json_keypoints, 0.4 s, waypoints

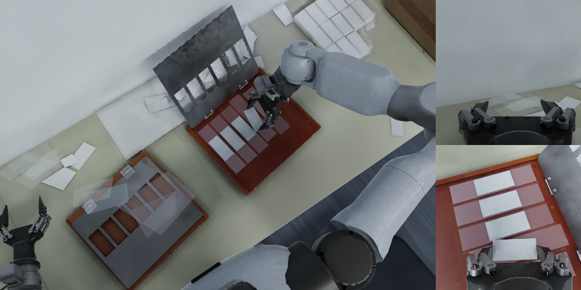R 408 -349 23, 5 34 -94, 99 -13 0, 74. L 533 321 94, 91 -28 -30, -29 -96 1, 90. Camera 107 -22 1222, 23 -15 -96, -55 -84 0
{"right": {"points": [402.2, -390.4, 135.1, 361.3, -342.8, 22.4, 454.9, -355.3, 22.7]}, "left": {"points": [423.3, 355.4, 130.1, 516.5, 268.7, 95.2, 548.8, 373.6, 93.6]}}

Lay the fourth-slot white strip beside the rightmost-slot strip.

{"right": {"points": [399.7, -395.0, 166.7, 364.5, -348.5, 54.0, 446.4, -359.6, 54.1]}}
